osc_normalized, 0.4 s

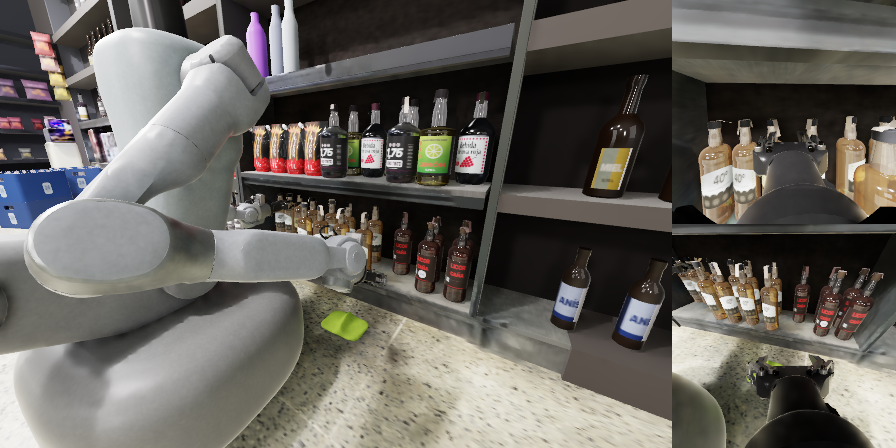R 300 -342 127, 78 20 -59, 27 -96 3, 97. L 659 257 240, 99 -12 3, -12 -99 0, 48. Camera -320 -655 517, 79 54 -29, 56 -83 0

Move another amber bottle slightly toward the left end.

[0.000, 0.000, 0.000, 0.000, 0.000, 0.000, -1.00, -0.038, -0.147, -0.004, -0.003, 0.008, -0.028, 0.01]
